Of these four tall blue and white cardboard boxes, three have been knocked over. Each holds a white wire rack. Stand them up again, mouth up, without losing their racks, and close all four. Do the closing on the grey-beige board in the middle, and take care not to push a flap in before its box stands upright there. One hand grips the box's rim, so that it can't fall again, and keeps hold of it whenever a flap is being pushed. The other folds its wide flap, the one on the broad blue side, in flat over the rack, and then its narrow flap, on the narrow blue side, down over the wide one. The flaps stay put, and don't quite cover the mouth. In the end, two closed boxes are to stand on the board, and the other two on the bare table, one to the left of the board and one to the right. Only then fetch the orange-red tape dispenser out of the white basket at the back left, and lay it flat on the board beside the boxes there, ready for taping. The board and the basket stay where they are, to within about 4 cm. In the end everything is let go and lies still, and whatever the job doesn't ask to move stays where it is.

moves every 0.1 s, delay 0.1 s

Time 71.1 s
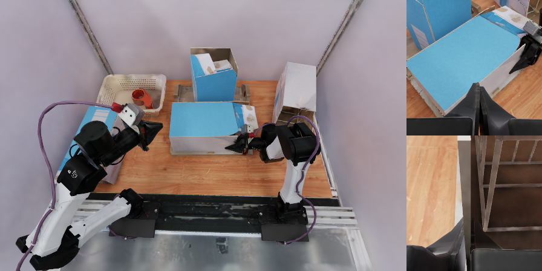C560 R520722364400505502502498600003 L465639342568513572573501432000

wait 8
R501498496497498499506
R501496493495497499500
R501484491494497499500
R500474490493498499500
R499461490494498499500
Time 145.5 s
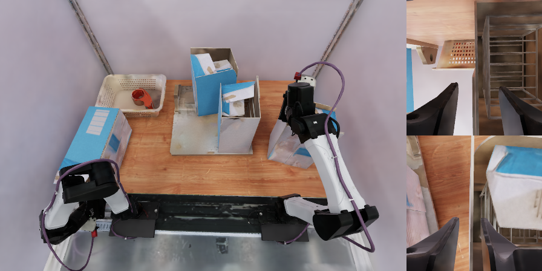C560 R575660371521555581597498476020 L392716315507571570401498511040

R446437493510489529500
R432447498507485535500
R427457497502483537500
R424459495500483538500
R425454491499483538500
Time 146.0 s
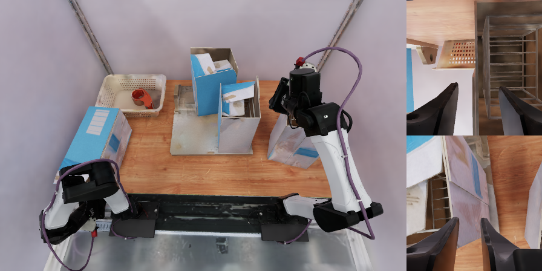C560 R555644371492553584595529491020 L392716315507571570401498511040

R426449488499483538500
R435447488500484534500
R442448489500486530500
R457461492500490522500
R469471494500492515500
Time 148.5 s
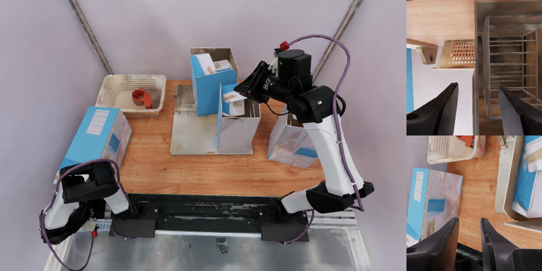C560 R525628369449543574572569509020 L392716315506571570401498511040

R500502500
R500502500
R500502500
R500502500
R500502500
L500500511500498499500
L500499522501496499500
L501499532501496499500
L500499537502496499500
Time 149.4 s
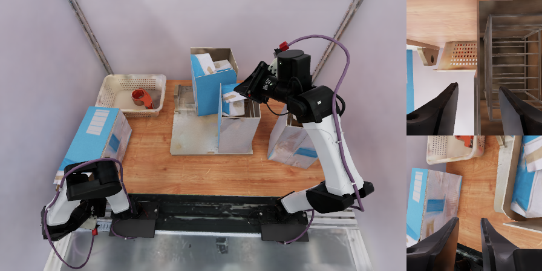C560 R525628369449543574572569509020 L393716318508572569401498512040

L498500531503496500500
L498500524503497500500
L496501514504497500500
L496501508503498501500
L495501505503498501500
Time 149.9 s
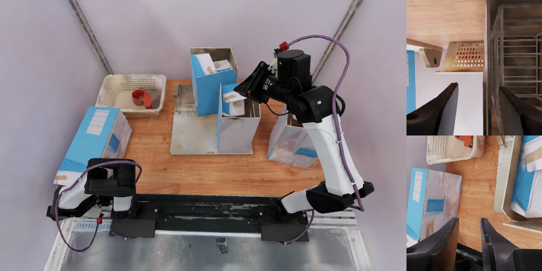C560 R525628369449544574572569509020 L396716326509573568401499514040

L497501505503498501500
L497500505503499501500
L497500504503499501500
L498500504503498499461
L499500503502497497461
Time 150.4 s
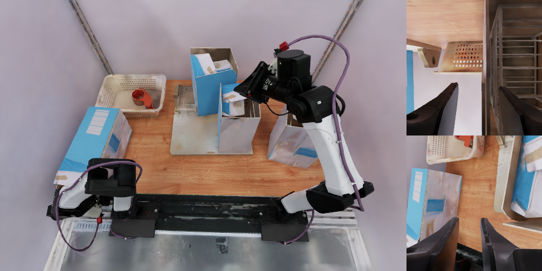C560 R525628369449544574572569509020 L395716327509573568401499514033

L501491504497496496475
L504482505491496495495
L503473507488497498495
L500467506486498500495
L498472505489499501495
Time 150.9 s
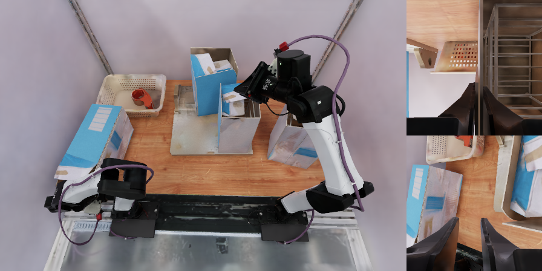C560 R525628369449544574572569509020 L396711329507577564401499512007

L497477504493500503495
L496485502496500502495
L496490501498500502495
L495492500
L495493500
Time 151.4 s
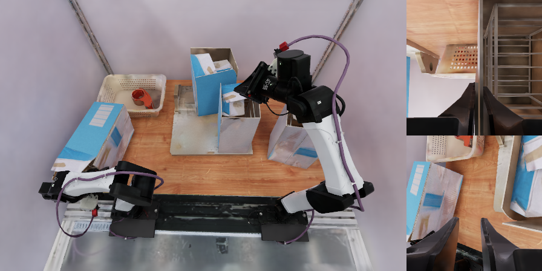C560 R525628369449544574572569509020 L396706331507582558401500512006

L495493500
L495493500
L495494501
L495496501
L496497501
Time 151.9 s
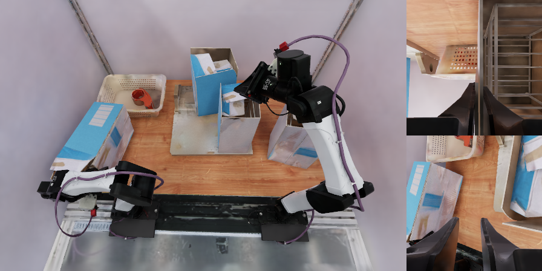C560 R525628369449544574572569509020 L396705330507582556401500512006

L496498501
L497498501
L497498501
L498499501
L498499501
L499499501
L499499502
L500499502
L500499502
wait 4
L506495500500503501495
L513492500500506502495
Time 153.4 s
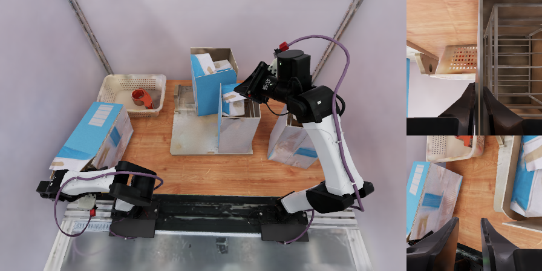C560 R525628369449544574572569509020 L396704330506583556401499512006

L519486496497510505495
L523480492494514508495
L525477489490516510495
L525478486488517511495
L522480485486517512495
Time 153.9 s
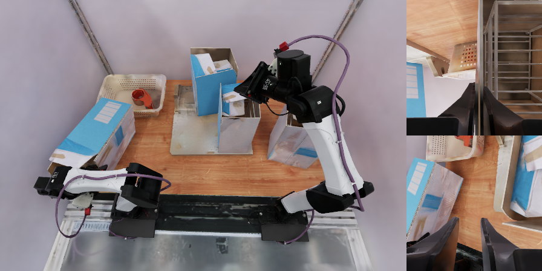C560 R525628369449544574572569509020 L398697330501584554404486523007

L519481484485517512495
L514482485485518513495
L510482486485518514495
L505483488485518515495
L501483490485518516495
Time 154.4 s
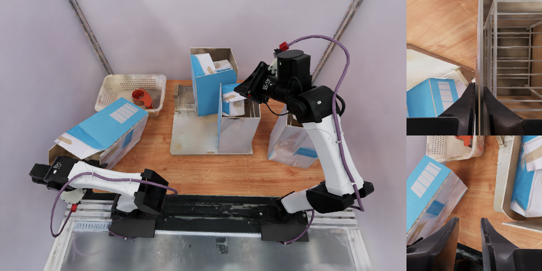C560 R525628369449544574572569509020 L402687327493589545416470546007

L497483492485517516495
L493484494485516517495
L490485496485516517495
L488485498486515518495
L486485500487514519495
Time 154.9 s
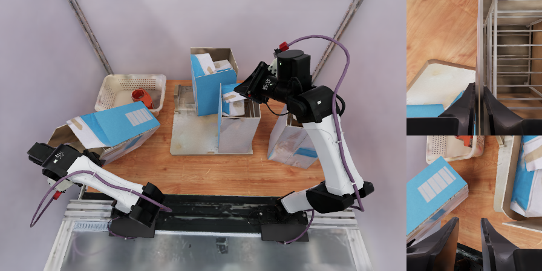C560 R525628369449544574572569509020 L403678328484591539439460569006

L484485502487514521495
L483484505488513523495
L481484507489513524495
L480483510491512525495
L479482512493511527495
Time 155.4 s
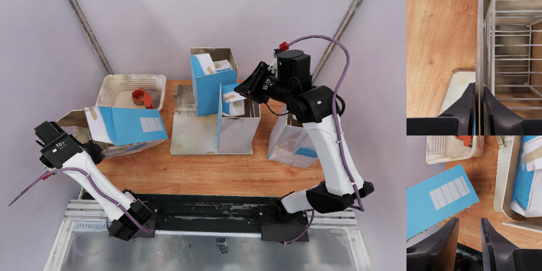C560 R525628369449544574572569509020 L405672331477591535469459586006

L479482515494511527495
L480481517495511528495
L481480519496511528495
L482479522497511528495
L484478524498512528495
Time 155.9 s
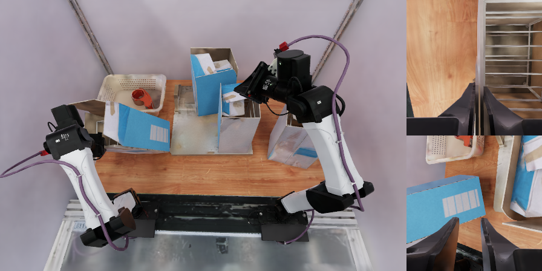C560 R525628369449544574572569509020 L407668336468588536502463593006

L485477525499512528495
L489478527501512527495
L491479527502511524495
L489480523504506521495
L488479521506503518495
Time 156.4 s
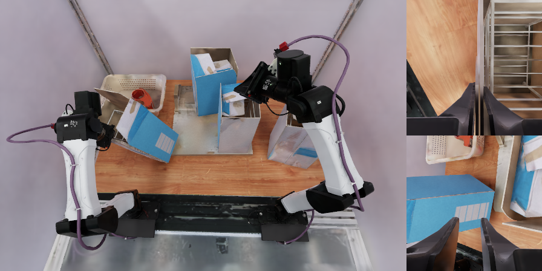C560 R525628369449544574572569509020 L412665345464584540537474589006

L487481519507501517495
L487482519507501515495
L488483518507500514495
L486483518507499513495
L487485516506499512495
